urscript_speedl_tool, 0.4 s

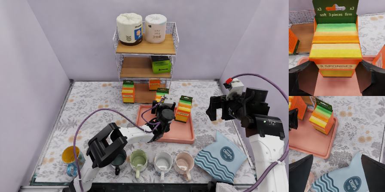R 325 568 390, -17 58 79, 98 1 20, 90. L 97 716 530, 5 9 99, 100 7 -5, 65. Camera 862, 0 77 64, 100 0 0

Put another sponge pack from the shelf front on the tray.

speedl(in_tool([0.000, 0.000, 0.000, 0.00, 0.00, 0.00]), a=5) # right
rq_move(0) # right
speedl(in_tool([-0.064, 0.061, -0.058, -0.16, -0.01, 0.01]), a=5) # left
rq_move(189) # left
